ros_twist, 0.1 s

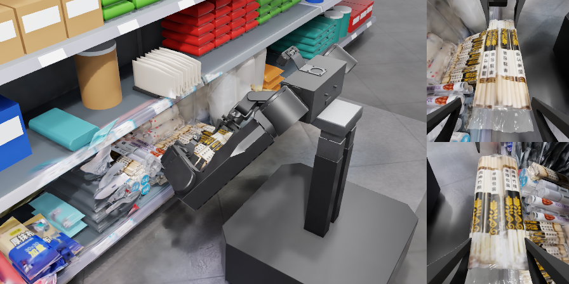R 538 -86 201, 21 79 -58, 94 0 33, 68. L 539 116 222, 22 -80 -57, -94 -3 -33, 96. Base. Camera -407 1289 1325, 48 -67 -56, -81 -58 0

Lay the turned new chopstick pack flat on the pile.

right_twist: {linear: {x: 0.061, y: -0.040, z: 0.033}, angular: {x: 0.05, y: 0.08, z: -0.43}}
right_gripper: {position: 0.026}
left_twist: {linear: {x: 0.052, y: 0.070, z: 0.003}, angular: {x: -0.18, y: 0.15, z: 0.85}}
left_gripper: {position: 0.096}
cmd_vel: {linear: {x: 0.000, y: 0.000}, angular: {z: 0.00}}
